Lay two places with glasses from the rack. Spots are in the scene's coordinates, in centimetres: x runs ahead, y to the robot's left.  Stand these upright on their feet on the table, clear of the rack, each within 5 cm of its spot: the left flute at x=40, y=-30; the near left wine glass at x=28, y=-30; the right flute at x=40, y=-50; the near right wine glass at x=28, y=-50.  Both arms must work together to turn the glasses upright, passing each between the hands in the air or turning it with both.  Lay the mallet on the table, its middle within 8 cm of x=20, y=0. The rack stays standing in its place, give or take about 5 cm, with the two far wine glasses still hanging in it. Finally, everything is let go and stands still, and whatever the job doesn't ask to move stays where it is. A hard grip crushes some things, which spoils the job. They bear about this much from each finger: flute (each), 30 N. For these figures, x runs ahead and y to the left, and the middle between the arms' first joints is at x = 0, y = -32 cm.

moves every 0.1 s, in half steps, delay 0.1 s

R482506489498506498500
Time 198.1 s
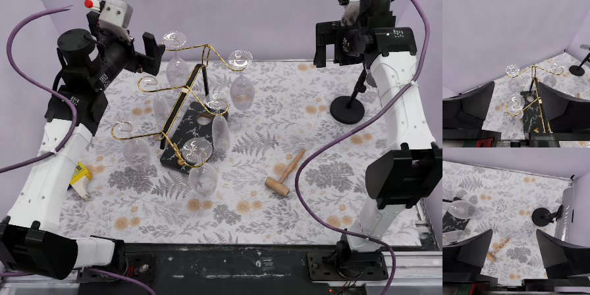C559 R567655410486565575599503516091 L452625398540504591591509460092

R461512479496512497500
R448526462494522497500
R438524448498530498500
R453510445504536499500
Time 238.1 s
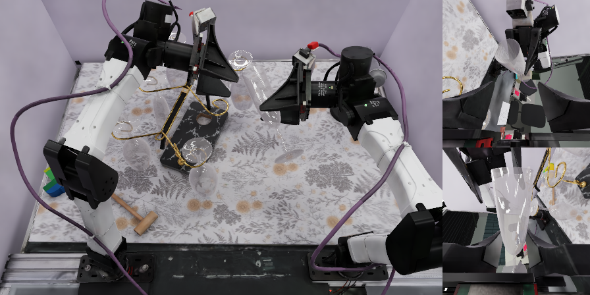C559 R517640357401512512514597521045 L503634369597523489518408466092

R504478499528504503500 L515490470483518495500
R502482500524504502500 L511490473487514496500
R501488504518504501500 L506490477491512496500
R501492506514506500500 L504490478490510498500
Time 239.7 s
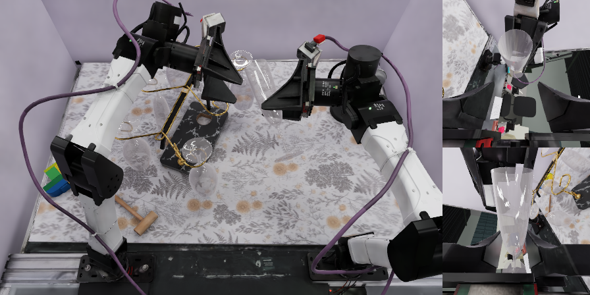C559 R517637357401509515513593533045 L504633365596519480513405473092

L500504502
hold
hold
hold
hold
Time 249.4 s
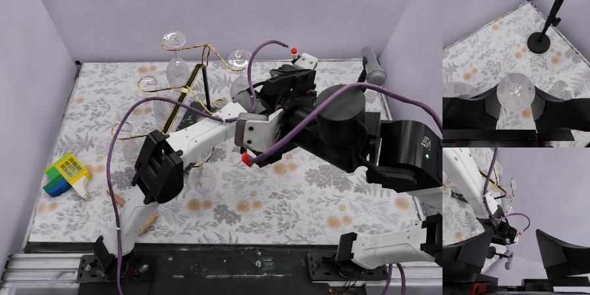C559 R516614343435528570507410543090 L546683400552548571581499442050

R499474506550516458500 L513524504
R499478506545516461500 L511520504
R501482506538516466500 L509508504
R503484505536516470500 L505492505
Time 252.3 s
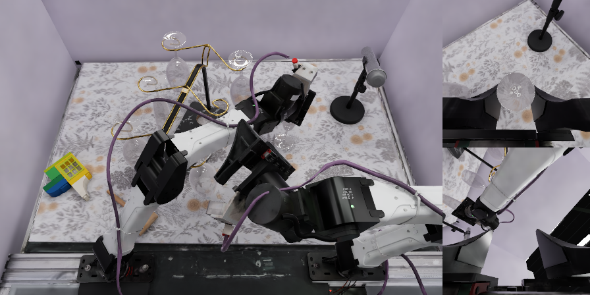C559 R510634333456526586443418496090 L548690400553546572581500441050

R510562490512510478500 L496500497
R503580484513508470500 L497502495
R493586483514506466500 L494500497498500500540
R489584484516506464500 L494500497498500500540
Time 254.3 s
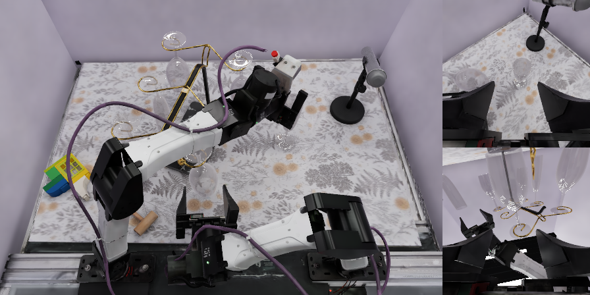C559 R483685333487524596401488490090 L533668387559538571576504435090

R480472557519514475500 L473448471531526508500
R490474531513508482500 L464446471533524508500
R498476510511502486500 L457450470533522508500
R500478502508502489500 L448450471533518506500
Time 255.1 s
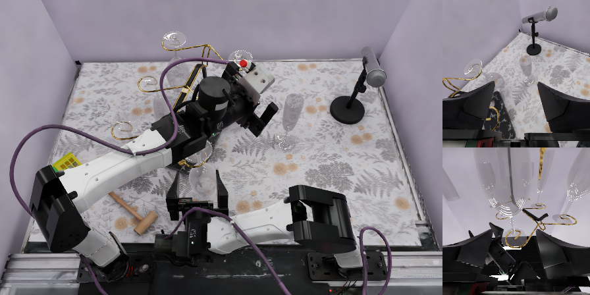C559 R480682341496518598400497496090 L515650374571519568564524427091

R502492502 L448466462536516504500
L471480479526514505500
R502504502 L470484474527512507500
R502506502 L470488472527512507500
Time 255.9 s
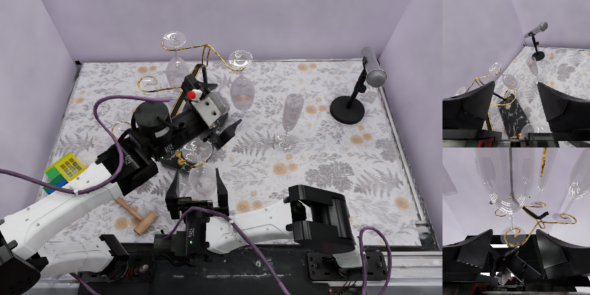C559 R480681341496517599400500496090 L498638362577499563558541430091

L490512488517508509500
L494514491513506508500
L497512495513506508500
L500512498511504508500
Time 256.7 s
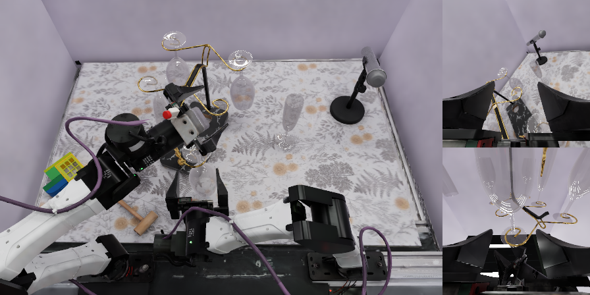C559 R481681341496517599400499497090 L492634356580491560555550433091

L509522508503502509500
L512522512501502508500
L516526515499502508500
L515528517498500510500
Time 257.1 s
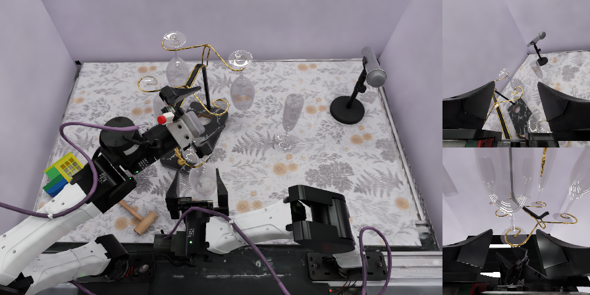C559 R481681341496517599400499497090 L491634355580489559555551434091

L516528515498500510500
L516526515498500510500
L516526515499500508500
L514524513497500508500
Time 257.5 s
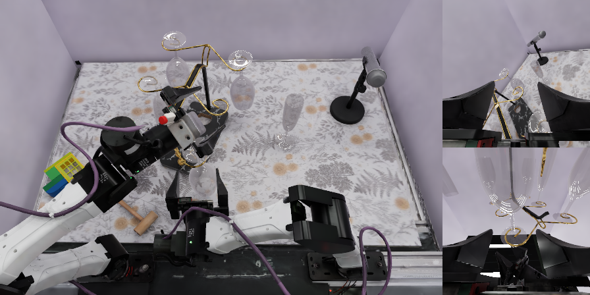C559 R481681341496517599400499497090 L492635356581491559554552434091

L509512508
L502500500
L500496498
L498494498
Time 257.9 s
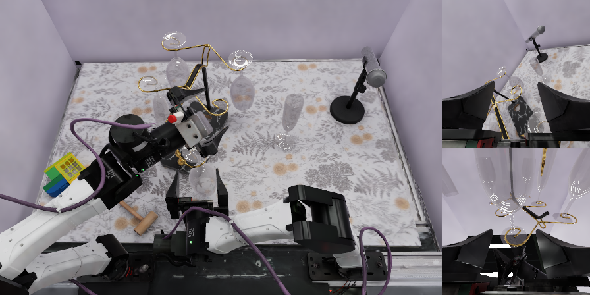C559 R481681341496517599400499497090 L493638357581494559553553433091

L498494498
L498494500
L498494498
L498494498
L498494498
L498494498
L498496498
R502502511498502498460 L498494498
R503502519498504498460 L498494498
R505504531497506495460 L498494498
R504506537497508493485 L498496500
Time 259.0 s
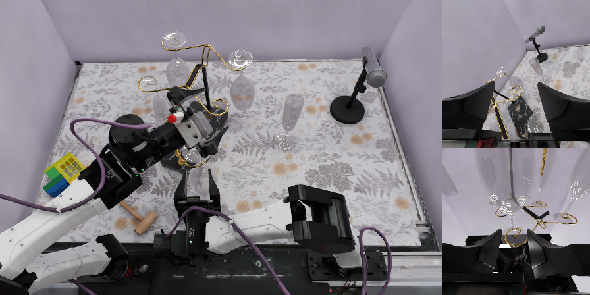C559 R481681342498517599400500498048 L493638357581494559553553433091

R504506537495508493490 L498496500
R500506524497504495500
R499506518495502495500
R499508516495502495500
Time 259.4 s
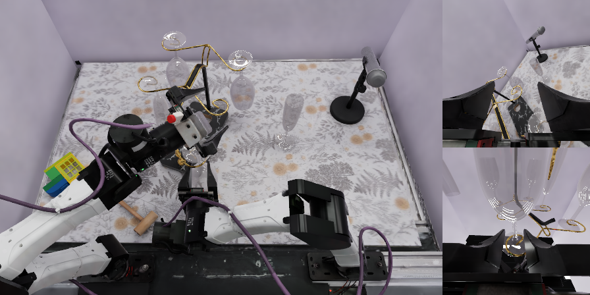C559 R482681346502518598400501501039 L492637357581493559553553434091

R500508520495504495500
R500506524497504495500
R500506522497504495500
R501508518497504495500
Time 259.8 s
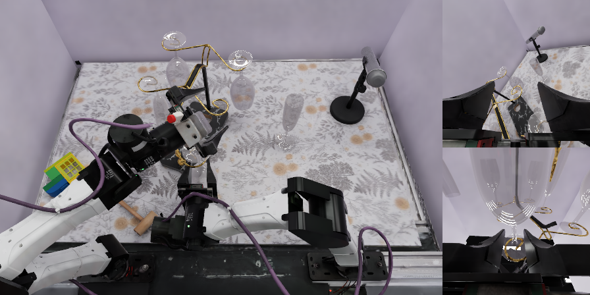C559 R482681349504519598400503504039 L492637357581493559553553434091

R500508512497502495487
R499506508497500495487
R501506504496500497490
R501504504
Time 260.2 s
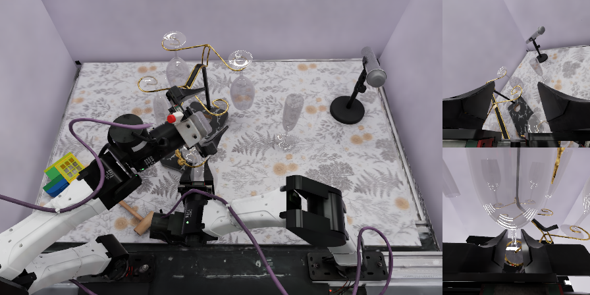C559 R482682350505519598400503504026 L492637357581493559553553434091

R501504504
R501504504
R502502502498500498492
R500502502500500498492
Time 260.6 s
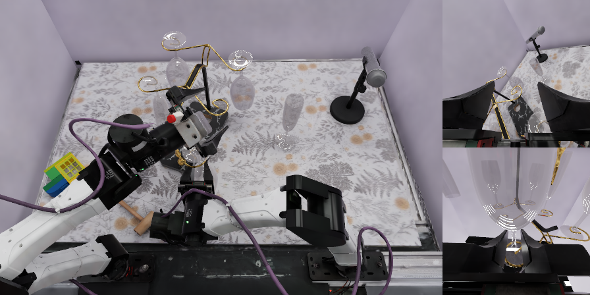C559 R482682351505520598400503505025 L492637357581493559553553434091

R500502500500500498494
hold
hold
hold
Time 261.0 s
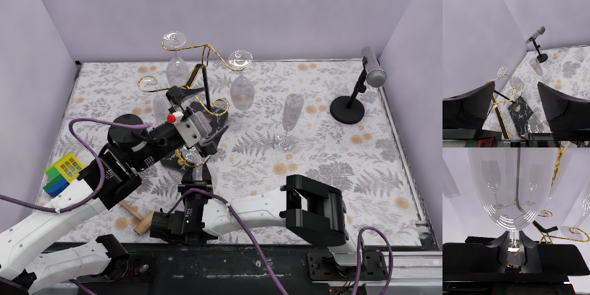C559 R482682351505520598400504505018 L492637357581493559553553434091

R500500500500500500493
R500500500500500500493
R500500500500500500495
hold
hold
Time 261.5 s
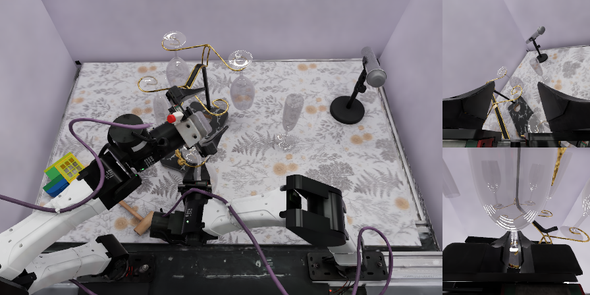C559 R482682351505520598400504505012 L492637357581493559553553434091

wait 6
R500500500500500500488
R500500500500500500488
R500500500500500500491
R500500500500500500492
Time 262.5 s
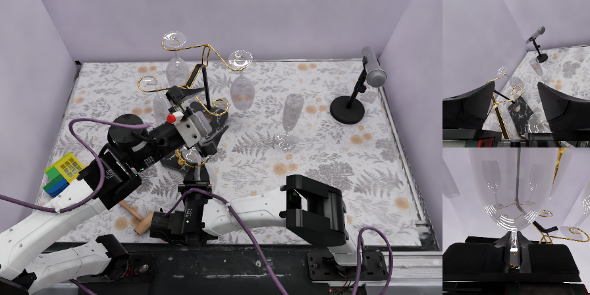C559 R482682351505520598400504505009 L492637357581493559553553434091

R500500500500500500492
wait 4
R500496500502500502492
R500492500504500503492
R502486502505502505492
R503480505507504507492
R511480504507504505492
R515482505507504505492
R519482497507502507492
R522482490507500507492
R524482482507500505492
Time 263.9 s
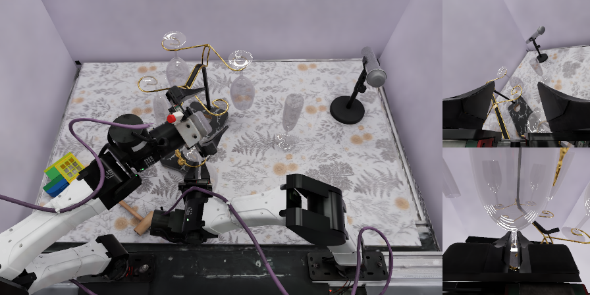C559 R482682352506520598400504506009 L492637357581493559553553434091

R523482476507498507492
R519482473507496507492
R516482468505494507492
R508482465505492507492
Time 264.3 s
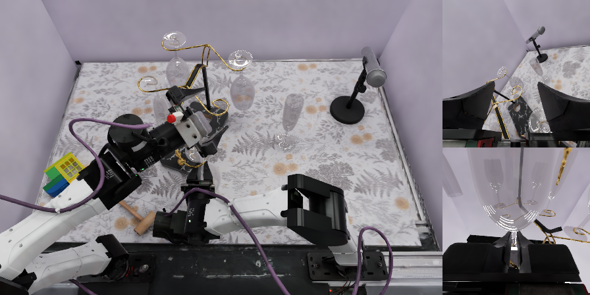C559 R484682350506518598400504505009 L492637357581493559553553434091

R502484466503492507492
R497484469503494507492
R497484473503494507492
R492484478503494507492
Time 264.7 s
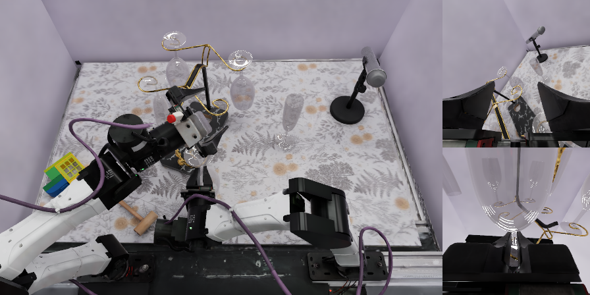C559 R483682347503518598400504503009 L492637357581493559553553434091

R483484481501494506492
R478486486501496506492
R474486487501496506492
R468486494503498505492
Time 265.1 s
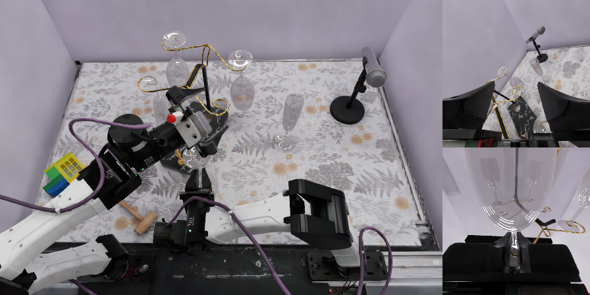C559 R482681346502518598400502501009 L492637357581493559553553434091

R472492499
R473492505502502502492
R474492512
R475488516502504502492
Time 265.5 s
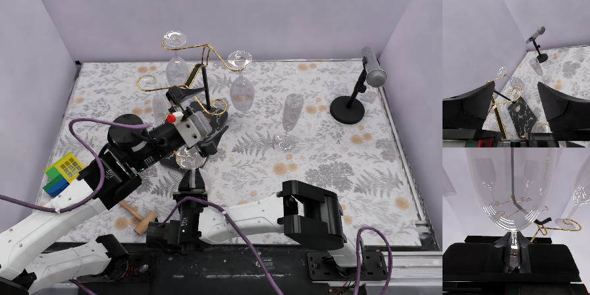C559 R477681346501518598400501501009 L492637357581493559553553434091

R482488521502506500492
R485488528502508500492
R487490530502508500492
R490492531502508500492
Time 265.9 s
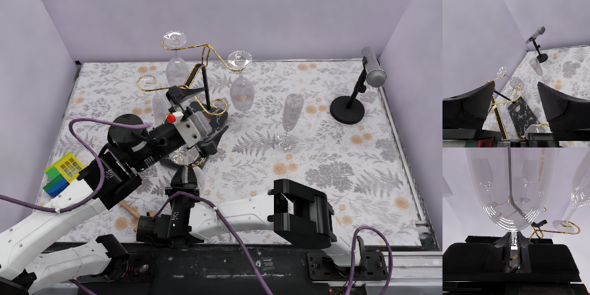C559 R474681350504518598400500504009 L492637357581493559553553434091

R492490533502508500492
R498490534502508498492
R506492536502508498492
R517492531502508498492
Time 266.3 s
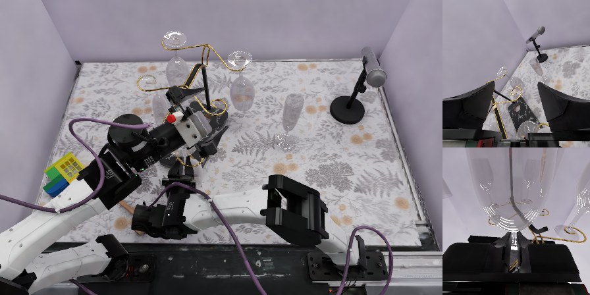C559 R473681356509518598400501509009 L492637357581493559553553434091

R523492530502508498492
R535492522502508500492
R544492516502508500492
R558492504502506500492
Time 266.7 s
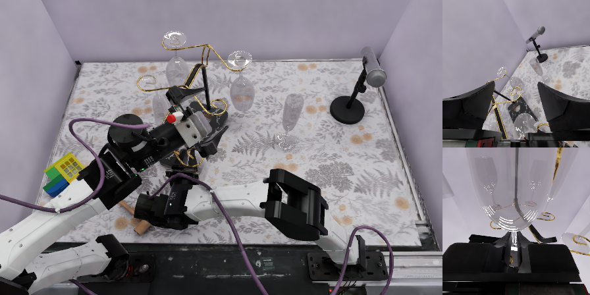C559 R477682361514518597401504513009 L492637357581493559553553434091

R568482496503506505492
R574472485504504511492
R570474482504502513492
R560476480504500511492
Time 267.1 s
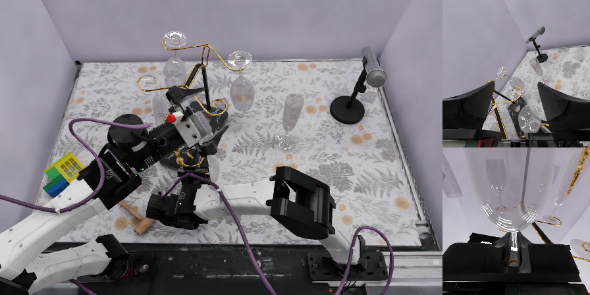C559 R485683360516518597401506515009 L492637357581493559553553434091

R551476478504498511492
R538476478504498513492
R532478479504498513492
R528478481504498513492
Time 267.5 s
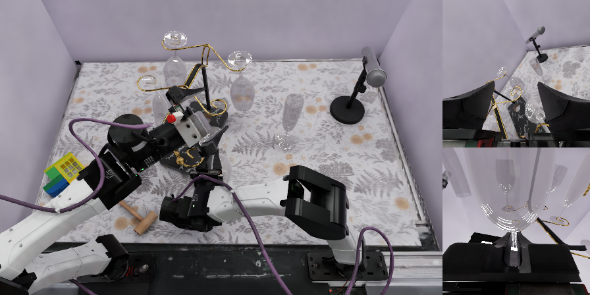C559 R492683359517518597401507515009 L492637357581493559553553434091

R526478480504498513492
R524476478504496513492
R524474478504496513492
R524476480504496511492
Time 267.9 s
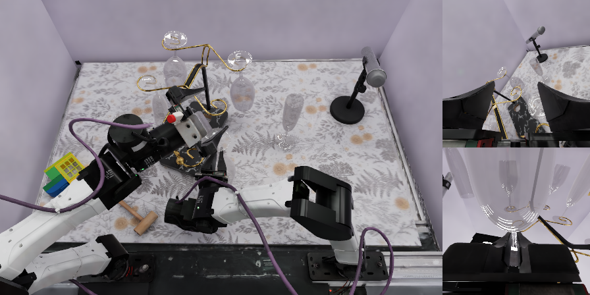C559 R494683358516518597401506515009 L492637357581493559553553434091

R517476483504498511492
R511478486504498511492
R508480487504498511492
R506480487505498509492
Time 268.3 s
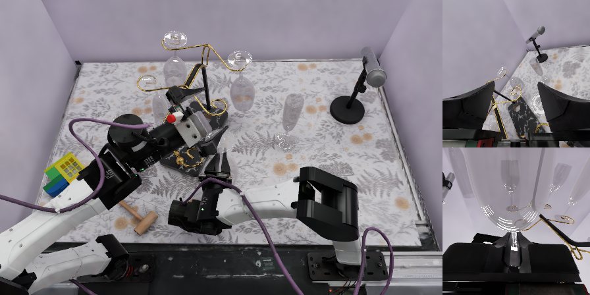C559 R496682357516518597401505515009 L492637357581493559553553434091

R506480489505498509492
R506480489505498509492
R506480489505498507492
R507482493503500507492
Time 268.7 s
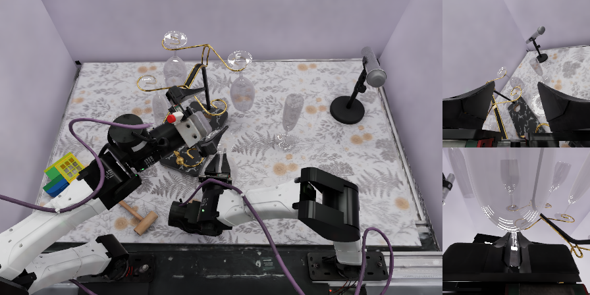C559 R496681356515518597401503514009 L492637357581493559553553434091

R505490497
R504496501
hold
hold
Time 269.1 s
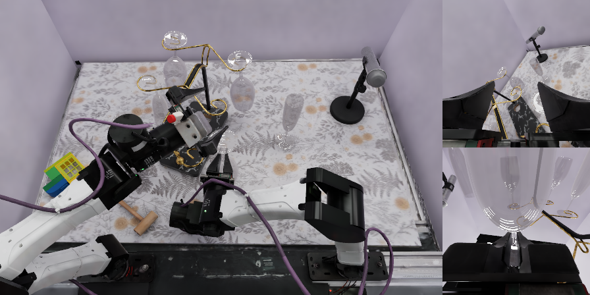C559 R497680355514518597401500514009 L492637357581493559553553434091

hold
R505498497497498504492
R511500494490496510492
R521500485480492523492
